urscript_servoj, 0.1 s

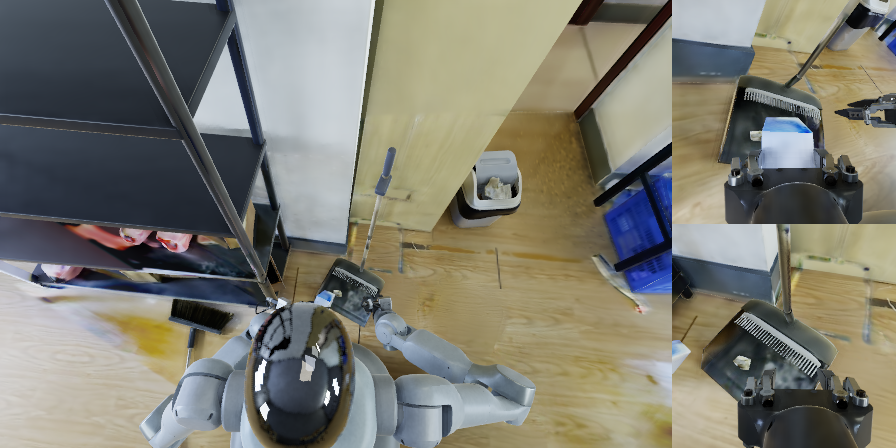R joints -46 35 -34 113 75 -20 45, 382 -174 184, 57 14 -81, 22 -98 -1, 53. L joints 78 -61 -3 -112 -46 38 -8, 328 15 203, 46 -55 -70, -37 -83 41, 61. Camera 6 -34 1565, 44 1 -90, 7 -100 2
servoj([-0.8094, 0.6065, -0.5887, 1.9771, 1.3027, -0.3446, 0.7801]) # right
rq_move(114) # right
servoj([1.3595, -1.0641, -0.0489, -1.9547, -0.8030, 0.6579, -0.1335]) # left
rq_move(94) # left

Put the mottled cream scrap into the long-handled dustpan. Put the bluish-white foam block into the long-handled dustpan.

servoj([-0.8505, 0.3655, -0.5633, 2.0186, 1.2721, -0.2318, 0.5857]) # right
rq_move(113) # right
servoj([1.2023, -1.1219, 0.1288, -1.8319, -0.7575, 0.6417, -0.2419]) # left
rq_move(203) # left
